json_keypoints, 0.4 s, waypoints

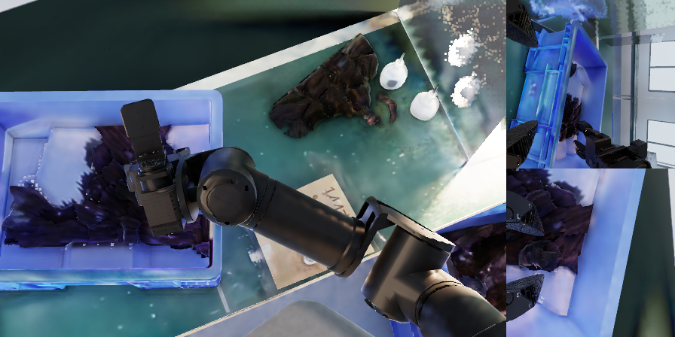R 533 14 87, 55 -5 -83, -10 -99 0, 53. L 259 232 190, 95 -12 -29, -12 -99 3, 92. Camera 134 2 1101, 30 -12 -95, -38 -93 0
{"right": {"points": [466.7, 20.5, 187.1, 536.9, 50.1, 87.6, 529.4, -22.1, 87.3]}, "left": {"points": [144.7, 246.7, 225.2, 251.9, 176.3, 191.9, 265.2, 287.9, 188.8]}}

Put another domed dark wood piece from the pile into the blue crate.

{"right": {"points": [455.8, 3.1, 246.1, 537.6, 31.9, 155.3, 529.7, -41.6, 155.0]}}
